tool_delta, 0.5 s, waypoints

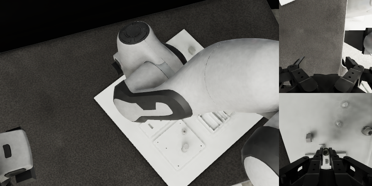R 26 975 351, 12 99 -12, 79 -2 61, 12. L -253 723 87, 3 100 -2, 33 -3 -94, 85. Camera 1033, 0 93 36, 100 0 0

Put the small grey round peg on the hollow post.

R498490502503495500488
